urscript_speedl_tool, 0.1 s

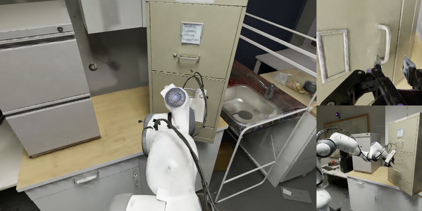R 110 634 753, 16 72 67, -16 69 -70, 39. Camera 929, 0 63 78, 100 1 0

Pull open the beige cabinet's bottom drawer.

speedl(in_tool([0.006, 0.014, 0.101, 0.00, 0.00, 0.00]), a=5)
rq_move(141)
